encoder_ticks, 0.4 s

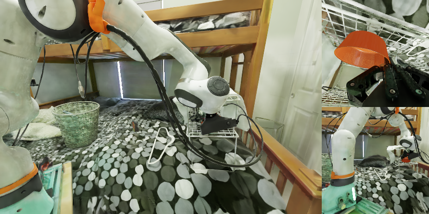R joints -28 31 16 -101 63 139 -129, 735 -61 240, 50 57 -65, -84 49 -22, 5. Camera 205 -492 523, 52 81 -29, 83 -55 -4
1731,2404,2229,895,2761,3626,577,5

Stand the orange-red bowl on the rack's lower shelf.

1757,2442,2214,940,2727,3648,611,4
